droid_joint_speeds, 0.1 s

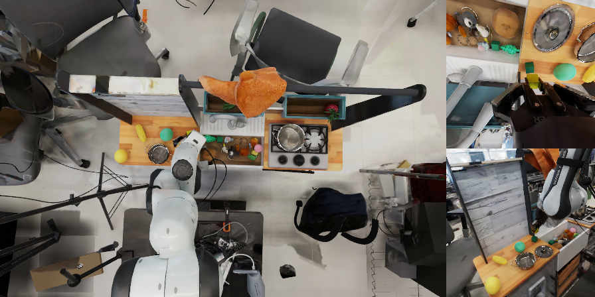R joints 4 54 4 -111 1 192 -8, 670 93 89, 43 9 -90, -22 98 0, 30. Camera 567 -58 1123, 5 -1 -100, 9 -100 1

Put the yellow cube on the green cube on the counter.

[-0.08, 0.07, 0.07, 0.10, -0.05, -0.03, -0.05, 1.00]
